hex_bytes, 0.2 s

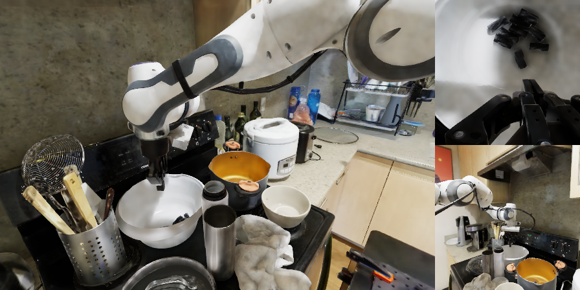R -181 378 524, -1 100 2, -1 2 -100, 0. Camera 542, -1 42 91, 100 2 0

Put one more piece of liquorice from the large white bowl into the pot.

7E98118B180480578B91D
